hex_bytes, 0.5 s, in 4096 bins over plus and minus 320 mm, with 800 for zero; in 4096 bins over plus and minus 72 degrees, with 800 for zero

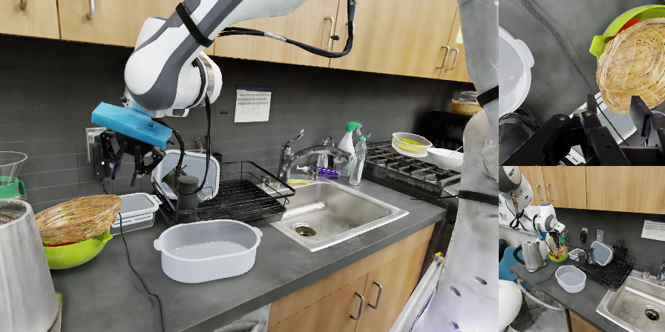R -258 260 664, -31 95 11, -95 -31 -2, 39. Camera 615, 3 30 95, 100 -8 0

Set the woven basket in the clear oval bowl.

8247FA8E380C82C86F8F4
